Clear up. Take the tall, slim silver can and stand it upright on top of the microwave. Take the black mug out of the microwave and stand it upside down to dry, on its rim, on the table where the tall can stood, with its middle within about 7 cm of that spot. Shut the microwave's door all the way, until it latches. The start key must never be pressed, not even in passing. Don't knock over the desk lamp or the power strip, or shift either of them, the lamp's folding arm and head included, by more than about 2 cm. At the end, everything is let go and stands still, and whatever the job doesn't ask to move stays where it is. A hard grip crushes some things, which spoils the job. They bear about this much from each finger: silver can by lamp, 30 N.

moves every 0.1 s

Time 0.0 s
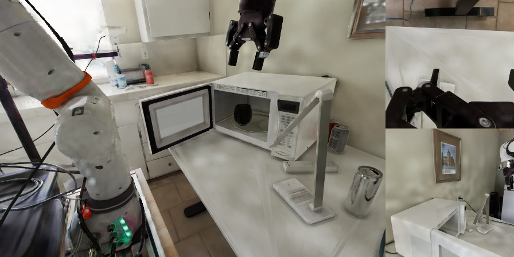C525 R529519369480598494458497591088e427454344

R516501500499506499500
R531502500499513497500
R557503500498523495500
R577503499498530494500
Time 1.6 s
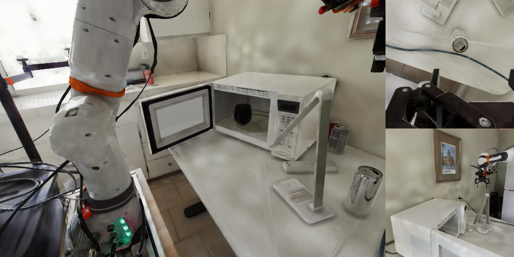C525 R613528368504600493576502565088e491473363

R563557501491554495500
R546570503489555496500
R524578503488552497500
R508579504488549498500
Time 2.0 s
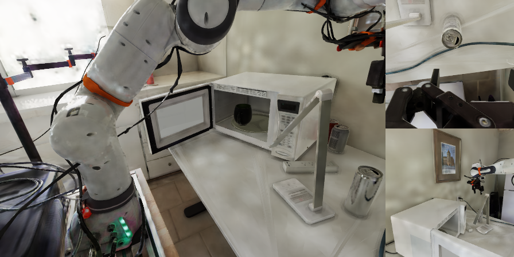C525 R625547368501599484598503522088e506491367

R497578503488547499500
R493575501488546498500
R494563499490539498500
R495552498492532498500
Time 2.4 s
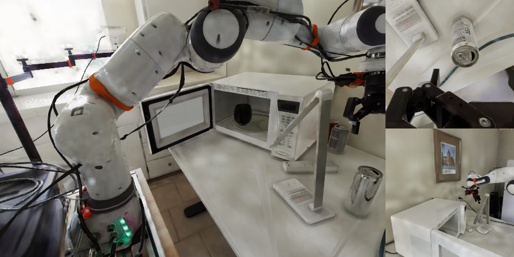C525 R622574369489596473596503472088e511502373

R499530499495521497500
R502511500498512497500
R504498502499506498500
R504493504501503498500
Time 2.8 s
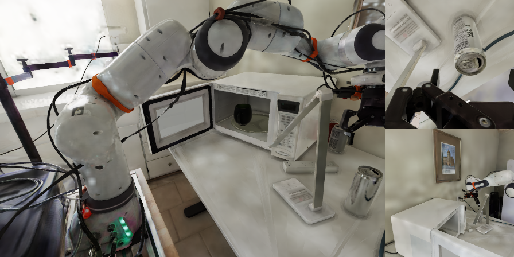C525 R621581368486595471592501460088e513506374

R503494504
R501497503
R500498502
hold
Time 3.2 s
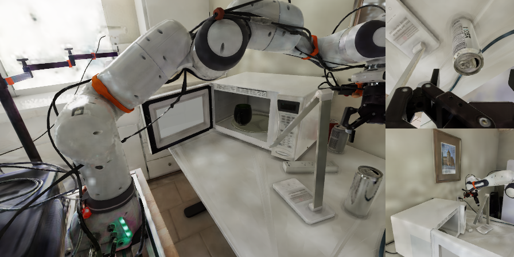C525 R622579369487595472591500459088e513507373

hold
hold
hold
hold
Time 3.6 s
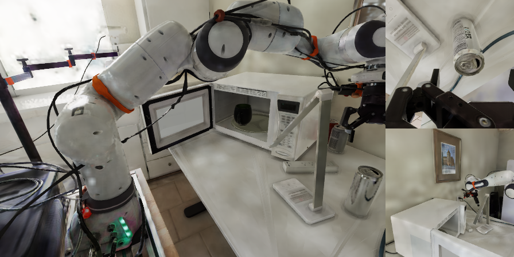C525 R622579369487595472591500459088e513508373

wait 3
R499510495497500501500
R499520492494500503500
R498534486490500504500
R499544482487499505500e512543501
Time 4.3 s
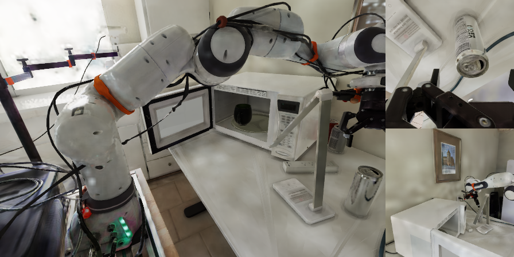C525 R621585367483593469591502458088e514511374

R499547479489499503500
R499545478491499502500
R500534481494499500500
R502523483496498498500
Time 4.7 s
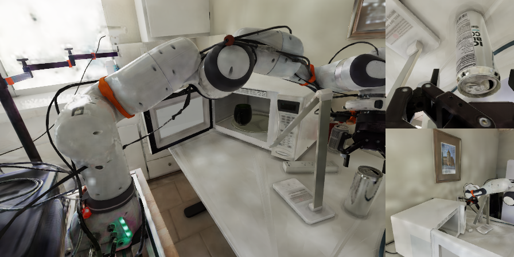C525 R619599363480590462591502458088e516519374

R502511488498498498500
R501504492
R500499495
R500498497
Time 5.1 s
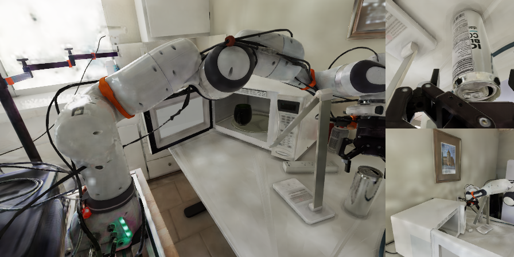C525 R620601361480590461591502458088e516520374

R500498497
R500498497
R497499497499499500469
R494501498500500501469
